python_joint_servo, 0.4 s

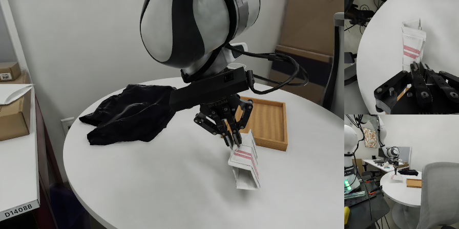R joints 46 32 -32 -127 1 135 51, 456 49 101, -25 -33 -91, 54 73 -42, 10. Camera 104 329 403, 82 -31 -48, -35 -94 0
arm.servo_j([0.804, 0.562, -0.559, -2.217, 0.024, 2.364, 0.881])
arm.gripper.move(0.010)

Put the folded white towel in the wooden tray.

arm.servo_j([0.805, 0.549, -0.563, -2.224, 0.020, 2.360, 0.886])
arm.gripper.move(0.000)
